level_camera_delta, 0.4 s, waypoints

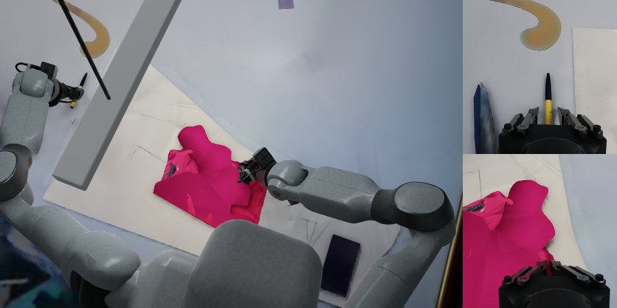R 25 1513 506, -38 84 39, 72 0 69, 9. L -482 1527 759, 13 88 45, 96 1 -28, 33. Camera 1542, 0 94 34, 100 0 0

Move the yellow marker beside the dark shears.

R489501481500498500491 L500500500500500500501
